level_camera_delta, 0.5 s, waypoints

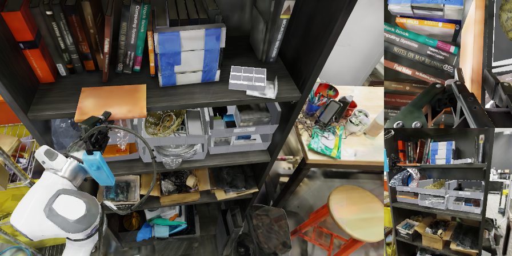R -243 549 482, 35 -2 94, 2 100 2, 32. Camera 1053, 1 77 63, 100 -1 0

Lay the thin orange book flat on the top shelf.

R501498512502499501468
